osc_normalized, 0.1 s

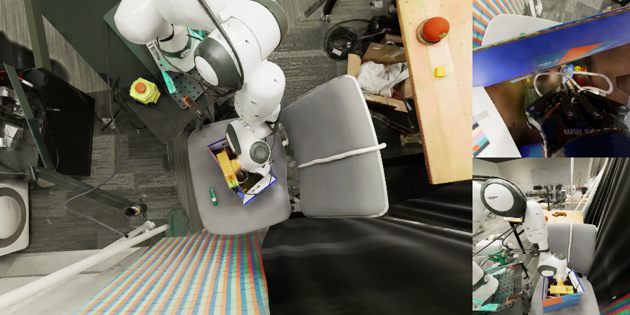R 454 -93 -275, -7 -17 -98, -94 34 1, 6. Camera 508 -150 942, -7 6 -100, 65 76 0

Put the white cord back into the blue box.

[-0.001, 0.004, -0.001, 0.000, 0.000, 0.000, 1.00]
